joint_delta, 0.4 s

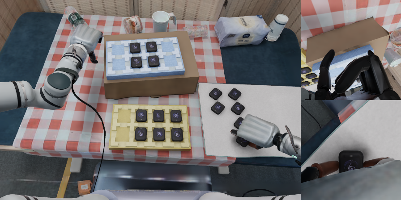R joints 16 -68 0 -84 -121 51 -31, 260 -333 27, 0 0 -100, 67 74 0, 39, tips -5 90 127, -14 123 156, -17 76 90, -33 82 79, -47 83 64. L joints -46 -91 -36 -83 27 50 77, 555 203 141, 21 -41 -89, 96 -9 27, 74, tips 30 82 134, 44 144 144, 33 86 79, 49 84 69, 60 88 52. Camera 13 15 723, 50 -2 -87, 0 -100 2

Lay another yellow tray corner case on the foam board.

R496480494539494518517481t500500500 L500500500500500500500499t500500500i500500500
